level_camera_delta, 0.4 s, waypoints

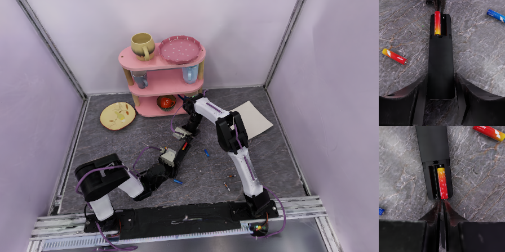R -14 897 529, -36 82 -45, -80 -3 60, 3. L -79 900 415, 47 32 82, 87 0 -49, 38. Camera 925, -1 82 57, 100 1 0

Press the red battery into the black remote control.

R490503484500500501499 L501503499498501502462
